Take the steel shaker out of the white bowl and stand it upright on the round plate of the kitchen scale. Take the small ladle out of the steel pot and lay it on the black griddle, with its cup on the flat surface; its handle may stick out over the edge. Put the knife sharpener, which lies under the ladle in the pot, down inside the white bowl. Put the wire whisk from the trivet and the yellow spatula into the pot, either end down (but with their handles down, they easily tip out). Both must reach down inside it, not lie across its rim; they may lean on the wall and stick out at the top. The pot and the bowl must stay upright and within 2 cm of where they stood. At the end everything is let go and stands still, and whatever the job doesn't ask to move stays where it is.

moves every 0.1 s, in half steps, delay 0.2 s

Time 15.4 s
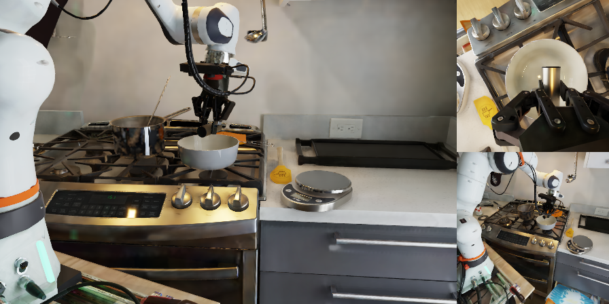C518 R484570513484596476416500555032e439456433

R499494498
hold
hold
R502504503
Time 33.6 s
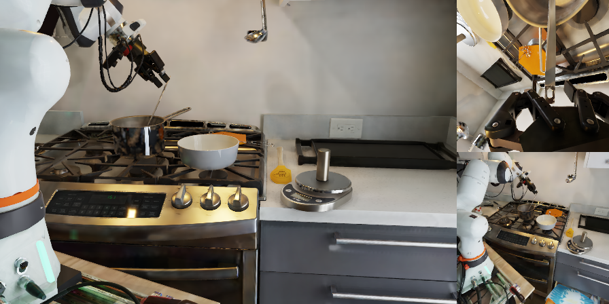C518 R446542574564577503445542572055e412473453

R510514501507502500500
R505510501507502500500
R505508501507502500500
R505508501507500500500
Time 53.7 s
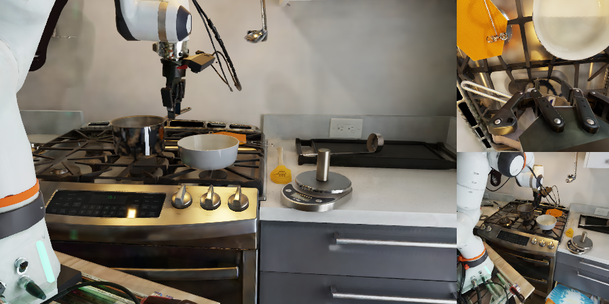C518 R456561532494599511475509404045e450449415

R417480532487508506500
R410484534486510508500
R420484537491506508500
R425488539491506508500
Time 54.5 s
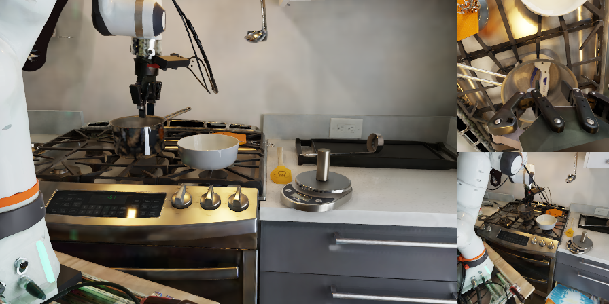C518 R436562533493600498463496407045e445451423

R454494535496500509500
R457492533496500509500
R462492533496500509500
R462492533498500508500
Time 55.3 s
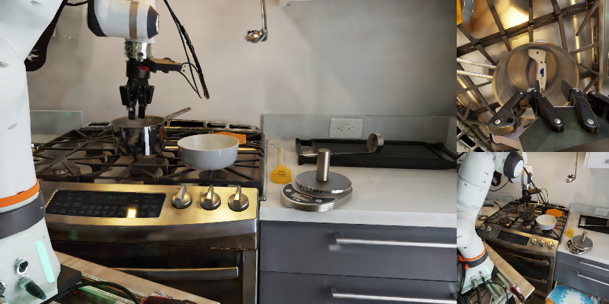C518 R429564534490599493458490410045e444454427

R478486530500496507500
R480486529501496506500
R478488530501496506500
R481488526501496506500
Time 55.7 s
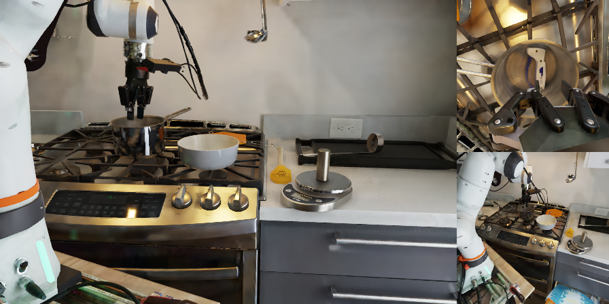C518 R428564534490599492458489410045e444454428

R488492519500496504500
R496494512
R501496506
R503498501
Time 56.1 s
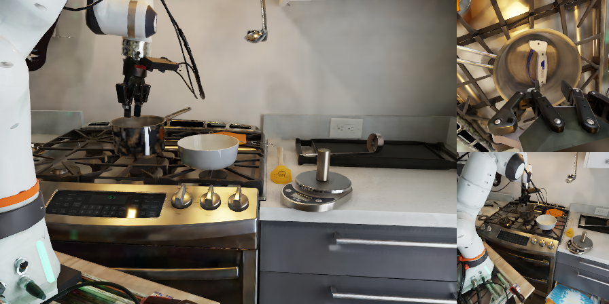C518 R425563537488599492459488410045e444456430

hold
R502500496
R502500496
R502500496
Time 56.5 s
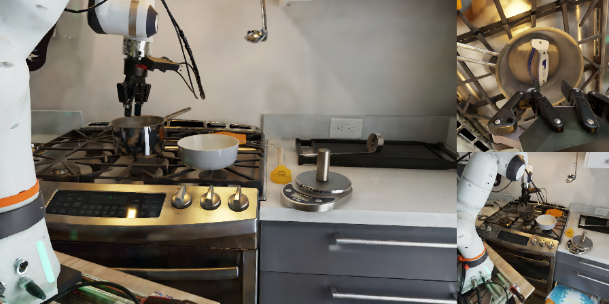C518 R425562538487599492460488409045e445457430

R502500496
R502500496
R502500496
R502500496
R502500496
R508528502502502499531
R514556508502502496531
R513564511505502497528
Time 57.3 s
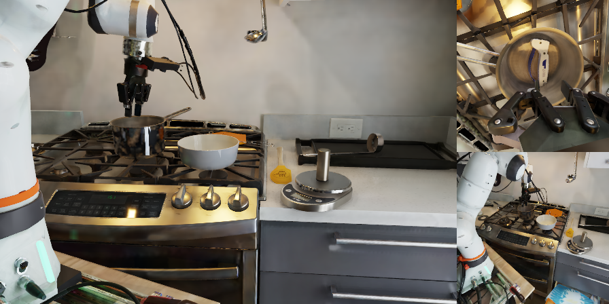C518 R425563538487599492460488409046e445457430

R507584515507502496519
R500590516507500496509
R495584515507500496500
R492576514504500495500
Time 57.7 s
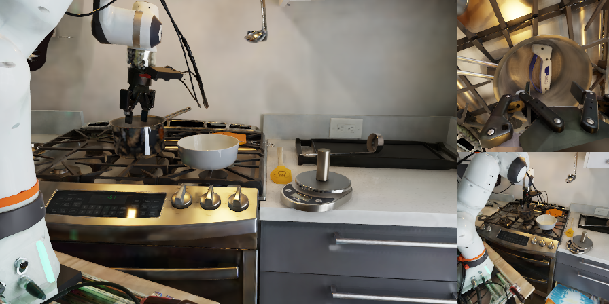C518 R428571537487599492459487410076e446459432

R492564514504502495500
R492552514504504495500
R493540516506504494500
R493534516506504494500
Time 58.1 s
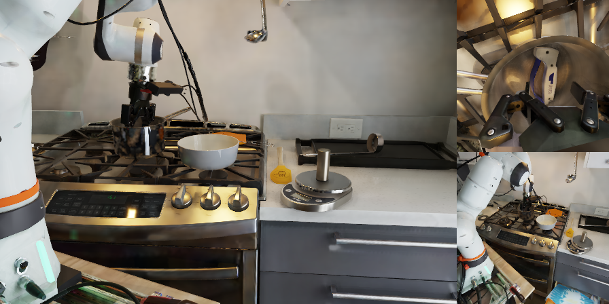C518 R427581537487599492460487409076e448463435

R494532513506504494500
R494532513506502494500
R494532513504502495500
R494532513504504495500
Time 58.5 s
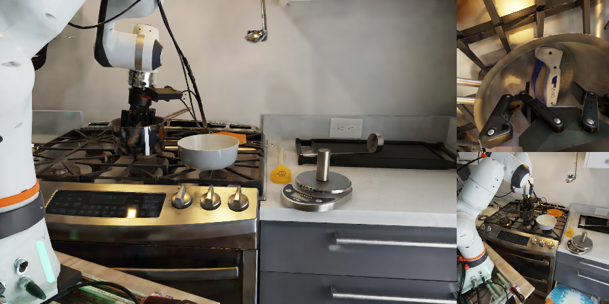C518 R427585537487599492460488409076e448465436

R494530513505504497500
R493524516507504496500
R493518516506502494500
R494514513506502494500
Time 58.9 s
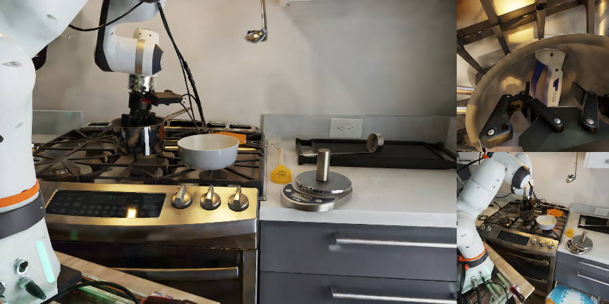C518 R427588537487599492460487409076e449466437

R494512513504502495500
R494510513504504495500
R496510512504504495500
R496510512504502495500
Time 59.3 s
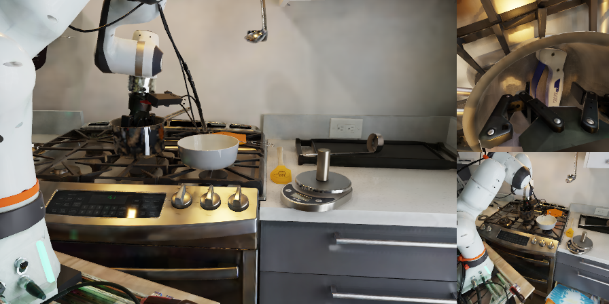C518 R426589537487599493460488409076e449467437

R497508507
R498504504
hold
hold
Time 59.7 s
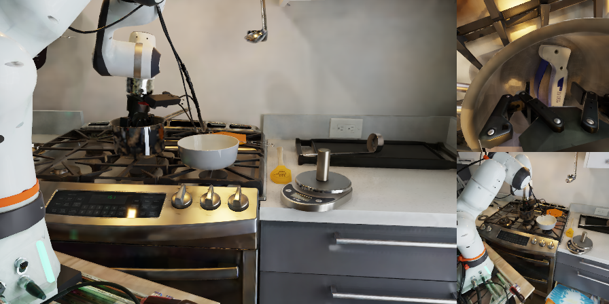C518 R426590538489599494459490409076e448467438

hold
R502498499500500500460
R502498499500500500460
R502498499500500500460
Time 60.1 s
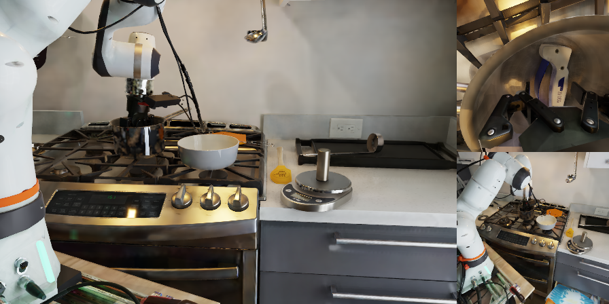C518 R426590539489599495459490409075e448468438

R502498499500500500460
R502498499500500500460
R502498499500500500460
R502498499500500500460
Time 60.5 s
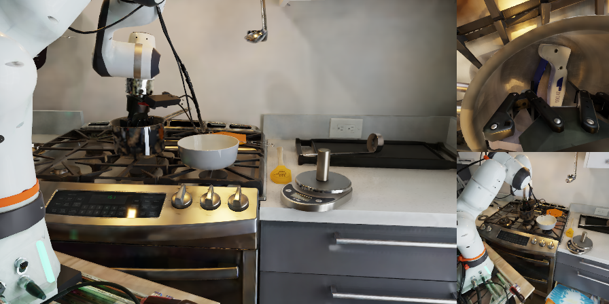C518 R426590539489599495459491409061e448468438

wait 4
R503470501
R505442501
R504396502
R503360501
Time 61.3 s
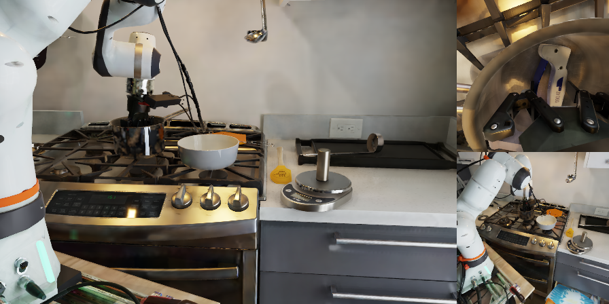C518 R426589539489599495459491409061e448467438

R500338496
R498330492
R495378489495496503490
R494428487495496503490
